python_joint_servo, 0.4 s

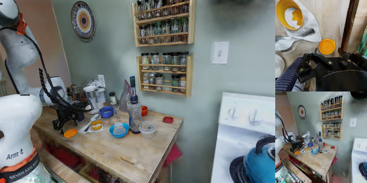R joints 57 -3 -28 -168 -9 167 -53, 281 173 25, 0 0 -100, -100 0 0, 88. Camera -70 -618 519, 77 54 -35, 54 -83 -9
arm.servo_j([1.003, -0.061, -0.489, -2.935, -0.149, 2.906, -0.925])
arm.gripper.move(0.088)

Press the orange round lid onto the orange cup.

arm.servo_j([1.018, -0.027, -0.493, -2.932, -0.088, 2.935, -0.972])
